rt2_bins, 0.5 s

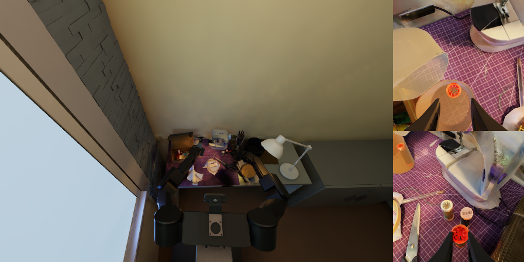R 584 -189 93, 57 61 -56, 73 -68 1, 15. L 612 68 84, 60 -23 -77, -36 -93 0, 32. Camera -95 61 1216, 63 3 -78, 3 -100 -2

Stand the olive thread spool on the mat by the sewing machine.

0 128 128 123 128 128 128 224 130 127 130 128 128 128 170
